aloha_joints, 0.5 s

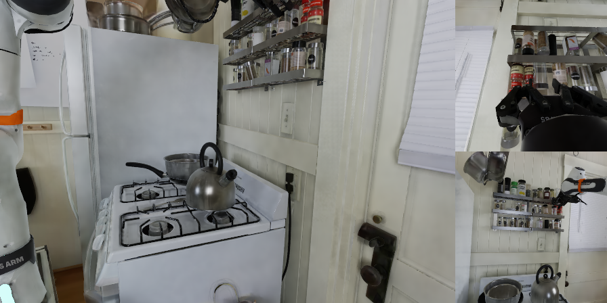R joints -8 7 -1 -68 -8 128 8, 725 -129 691, 78 -22 -59, 27 96 -1, 55. Camera 67 -654 390, 63 75 -18, 77 -64 2
[-0.139, 0.114, -0.012, -1.184, -0.140, 2.238, 0.145, 0.64]

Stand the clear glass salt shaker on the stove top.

[-0.147, 0.131, -0.014, -1.255, -0.144, 2.338, 0.160, 0.64]
